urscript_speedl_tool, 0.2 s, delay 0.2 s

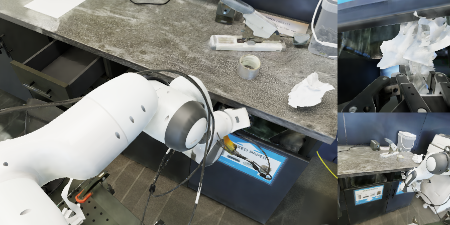R 302 852 722, 60 48 64, -72 -3 70, 32. Camera 726, 0 76 65, 100 0 0

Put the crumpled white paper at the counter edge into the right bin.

speedl(in_tool([0.002, 0.002, 0.033, 0.01, -0.05, -0.01]), a=5)
rq_move(255)
